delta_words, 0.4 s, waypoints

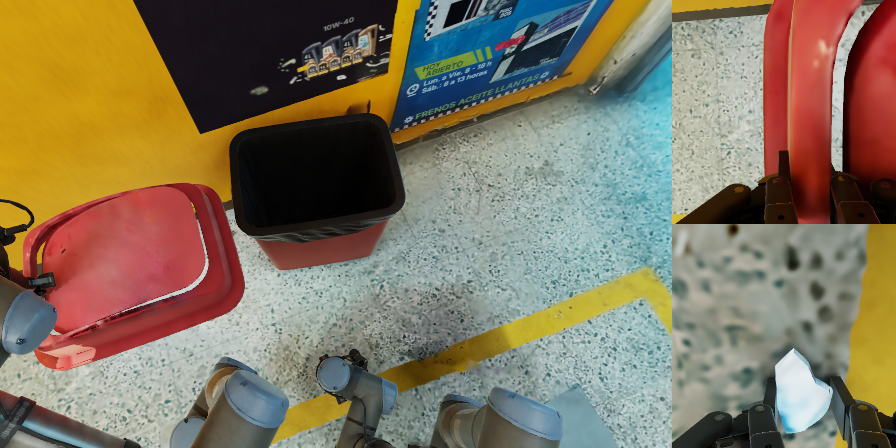R -9 1369 65, 0 100 0, 42 0 -91, 37. L -581 829 195, -17 98 14, 93 11 36, 20. Camera 1381, 0 92 38, 100 0 0

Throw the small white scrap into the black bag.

R up 5 tipaway 0 close 37 L right 0 tipaway 0 close 19
